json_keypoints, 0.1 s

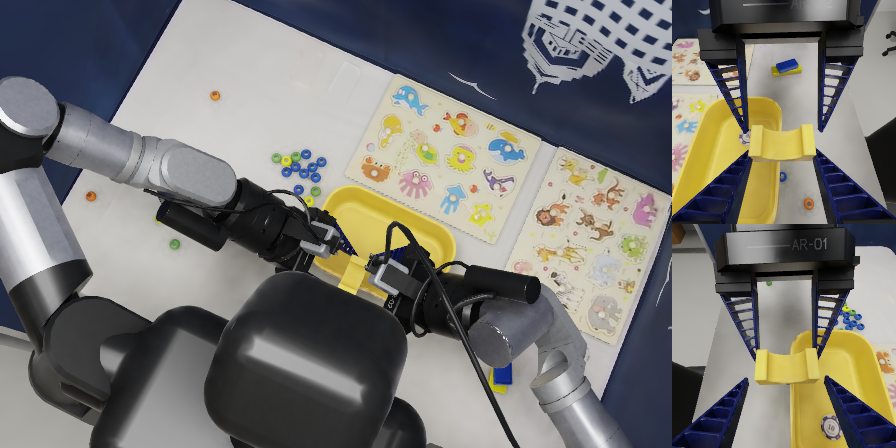R 255 -18 178, 0 78 -63, 100 0 0, 78. L 256 14 175, 0 -82 -57, -100 0 0, 60. Camera 36 -67 1397, 23 10 -97, 40 -92 0
{"right": {"points": [255.2, -111.5, 253.6, 206.2, -18.0, 178.5, 303.9, -18.1, 178.1]}, "left": {"points": [255.9, 112.2, 243.7, 215.9, 13.6, 175.3, 296.1, 13.5, 175.5]}}

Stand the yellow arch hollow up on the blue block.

{"right": {"points": [255.0, -107.8, 252.7, 207.1, -14.4, 177.5, 302.7, -14.6, 177.0]}, "left": {"points": [255.9, 112.2, 243.5, 221.5, 13.6, 175.1, 290.3, 13.6, 175.2]}}
